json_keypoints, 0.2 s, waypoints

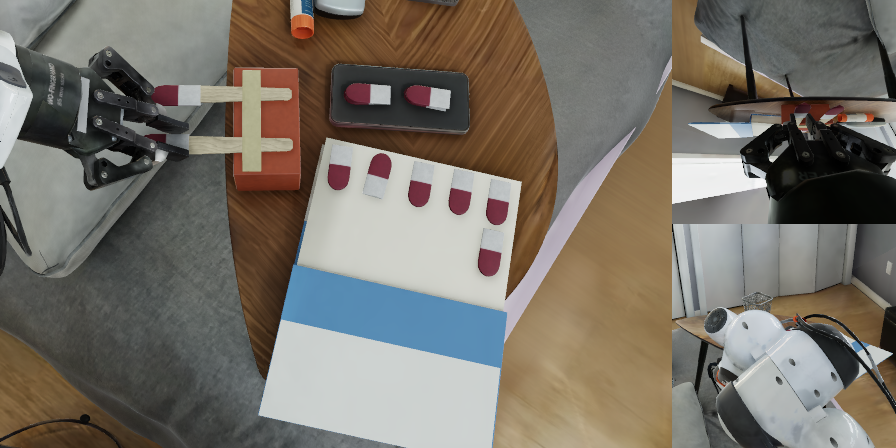R 529 -307 48, 12 -66 -74, 99 15 2, 24. Camera 299 -480 629, 27 0 -96, 10 -99 3
{"arm": {"points": [515.3, -228.0, 137.2, 507.5, -310.4, 47.5, 551.5, -303.6, 48.5]}}

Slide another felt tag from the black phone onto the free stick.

{"arm": {"points": [516.6, -234.9, 136.6, 521.0, -315.3, 47.1, 540.8, -312.0, 47.4]}}
